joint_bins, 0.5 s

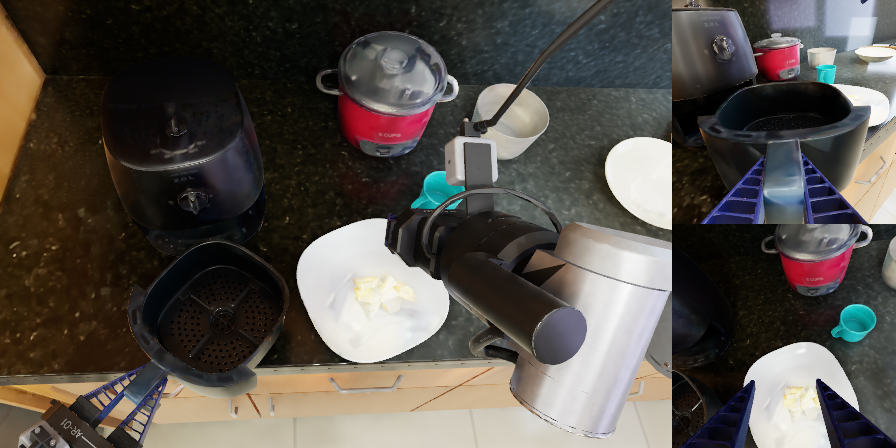R joints -80 -76 34 -137 -72 89 -9, 412 -145 265, 72 16 -68, 7 -99 -15, 55. L joints -26 102 -97 -145 -102 60 -48, 262 177 130, 80 -60 -10, -60 -80 -4, 27. Camera 147 2 741, 47 -10 -88, -5 -100 8

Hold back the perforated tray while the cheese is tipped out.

128 128 128 128 128 128 128 132 132 126 125 128 130 136 134 0
